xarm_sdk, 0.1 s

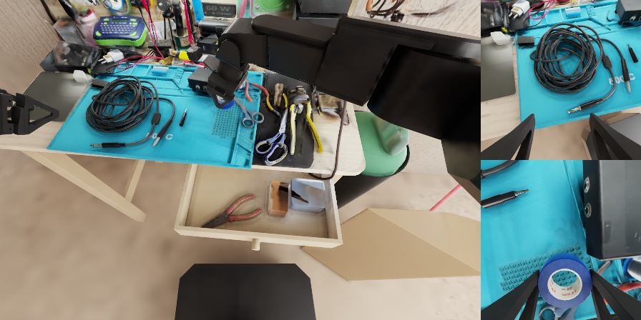R 652 67 52, 9 22 -97, 92 -39 0, 54. L 519 421 146, 64 -20 -74, -30 -95 -1, 59. Base. Camera 220 24 464, 50 0 -87, 0 -100 0
right.set_servo_cartesian([651.8, 66.9, 52.2, -179.8, -13.9, 67.0])
right.set_gripper_position(458)
left.set_servo_cartesian([519.0, 421.4, 146.4, -179.6, -42.4, -17.8])
left.set_gripper_position(506)
base.move(0.0, 0.0, 0.0)

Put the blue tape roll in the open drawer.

right.set_servo_cartesian([652.2, 67.8, 54.7, -180.0, -14.0, 67.1])
right.set_gripper_position(115)
left.set_servo_cartesian([519.0, 421.4, 146.5, -179.5, -42.5, -17.9])
left.set_gripper_position(507)
